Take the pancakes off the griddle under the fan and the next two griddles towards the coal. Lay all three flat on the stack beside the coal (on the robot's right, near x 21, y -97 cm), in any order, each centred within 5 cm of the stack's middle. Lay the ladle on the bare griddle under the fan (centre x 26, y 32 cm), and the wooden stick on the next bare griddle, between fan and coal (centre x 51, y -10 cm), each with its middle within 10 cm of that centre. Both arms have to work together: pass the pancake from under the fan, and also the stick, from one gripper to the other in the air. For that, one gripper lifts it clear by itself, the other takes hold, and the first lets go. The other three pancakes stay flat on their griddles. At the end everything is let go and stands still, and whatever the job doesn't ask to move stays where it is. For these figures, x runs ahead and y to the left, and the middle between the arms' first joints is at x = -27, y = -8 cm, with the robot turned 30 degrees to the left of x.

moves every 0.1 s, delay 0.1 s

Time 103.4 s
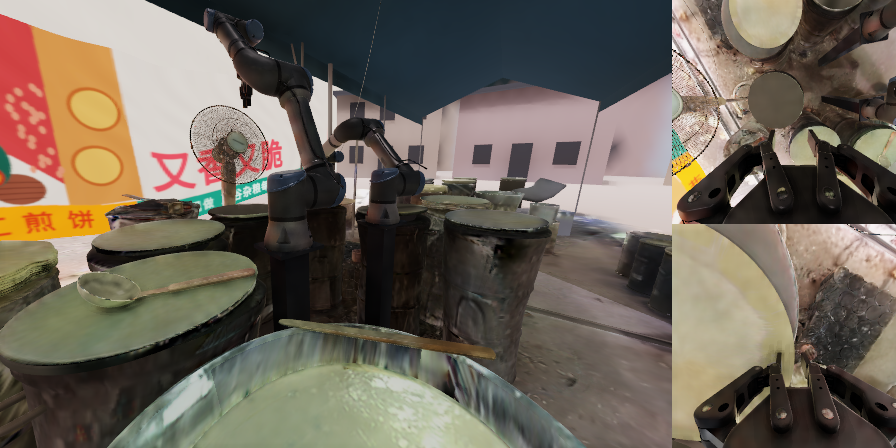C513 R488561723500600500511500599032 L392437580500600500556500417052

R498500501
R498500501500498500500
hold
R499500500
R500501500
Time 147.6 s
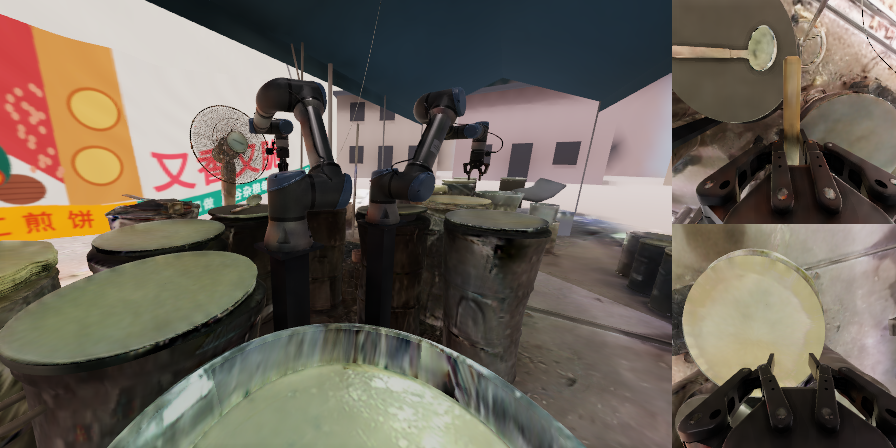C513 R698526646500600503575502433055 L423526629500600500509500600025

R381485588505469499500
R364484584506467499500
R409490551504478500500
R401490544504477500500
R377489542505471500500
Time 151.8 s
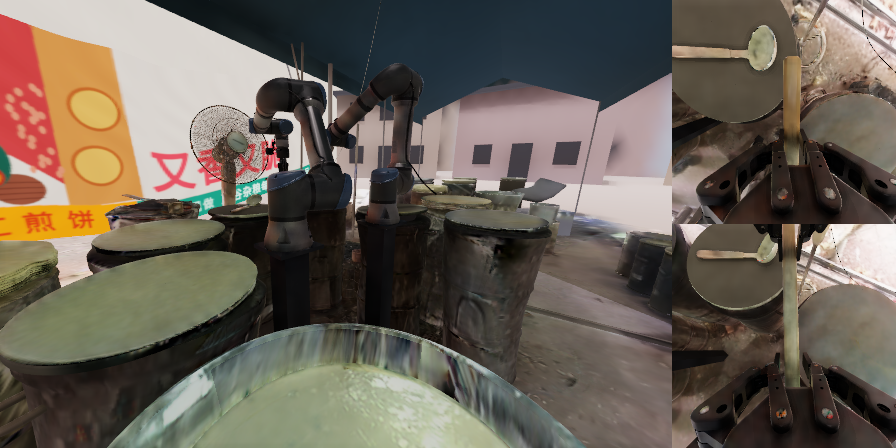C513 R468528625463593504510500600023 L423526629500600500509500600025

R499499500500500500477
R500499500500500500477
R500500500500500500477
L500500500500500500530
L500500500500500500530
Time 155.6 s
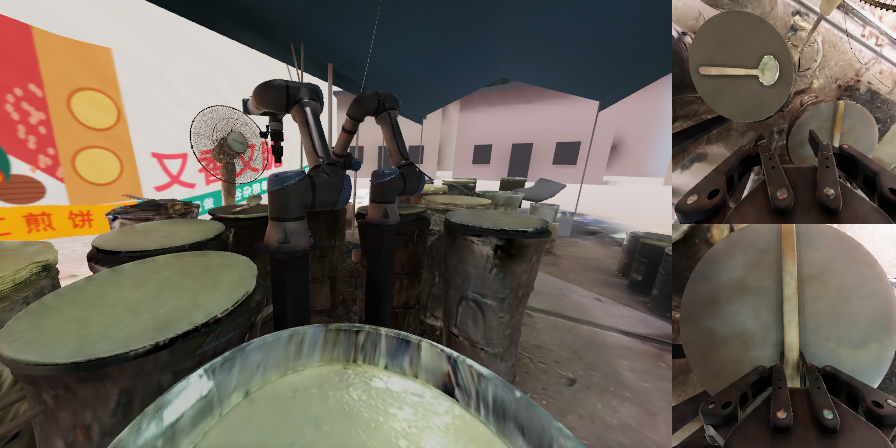C513 R488562676463593504510500600027 L415503630500600500509500600055

R500500499500500500523
R507483499500500500510
R514466498
R520452499
R519452499
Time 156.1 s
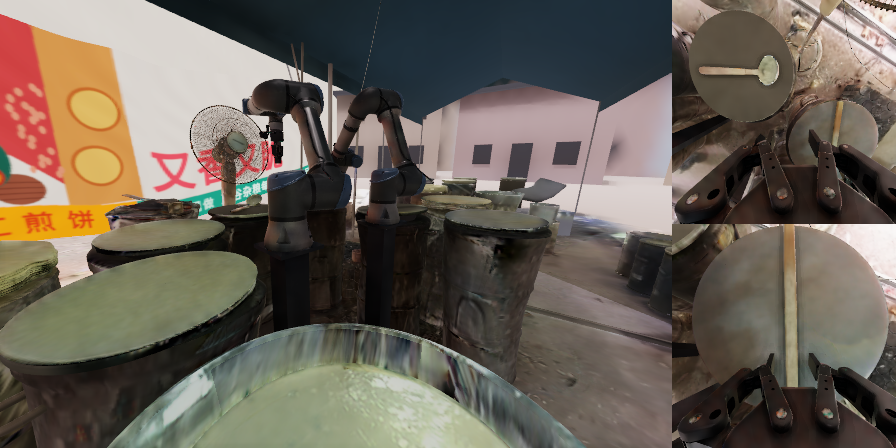C513 R491553675463593503510500600055 L415503630500600500509500600055

R519452500
R519452499
R512469500
R505486500
hold
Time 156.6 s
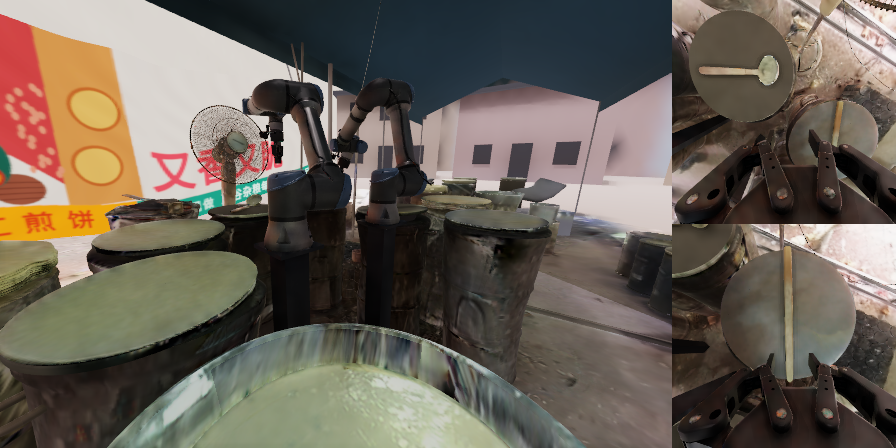C513 R498537674463593503510500600055 L415503630500600500509500600055

hold
hold
hold
hold
hold
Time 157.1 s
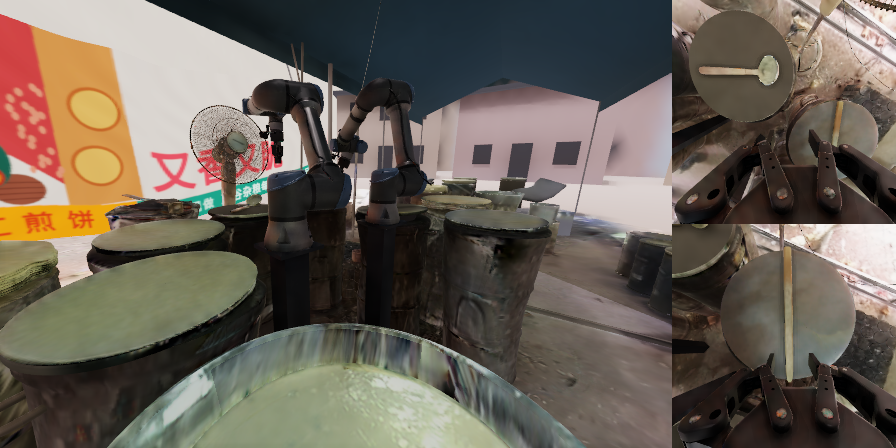C513 R498537674463593503510500600055 L415503630500600500509500600055

hold
hold
hold
hold
hold
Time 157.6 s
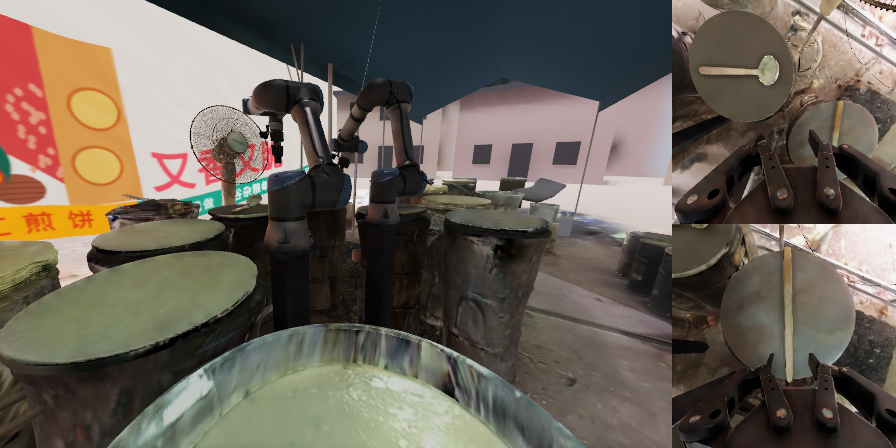C513 R498536674463593504510500600055 L415503630500600500509500600055

hold
hold
hold
hold
hold
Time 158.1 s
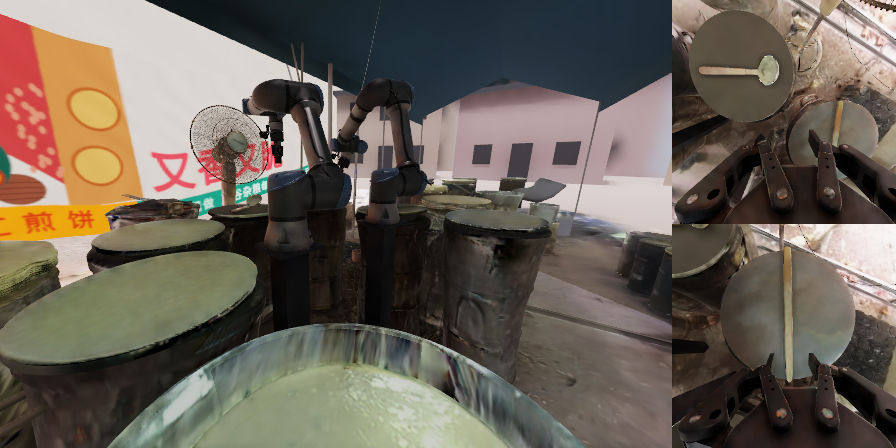C513 R498536674463593504510500600055 L415503630500600500509500600055

done
